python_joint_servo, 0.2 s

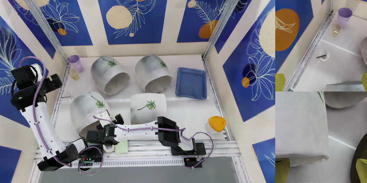R joints 88 122 105 -59 49 55, 148 145 159, 76 12 -64, 35 -91 25, 83. L joints 26 67 96 -70 0 1, 258 428 383, 67 32 -67, 44 -90 0, 93. Camera -153 -22 988, 50 1 -86, -2 -100 -2
right.servo_j([1.531, 2.135, 1.834, -1.037, 0.862, 0.953])
right.gripper.move(0.083)
left.servo_j([0.455, 1.178, 1.673, -1.225, 0.002, 0.021])
left.gripper.move(0.093)

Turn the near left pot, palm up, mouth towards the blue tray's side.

right.servo_j([1.477, 2.156, 1.769, -0.914, 0.840, 0.868])
right.gripper.move(0.063)
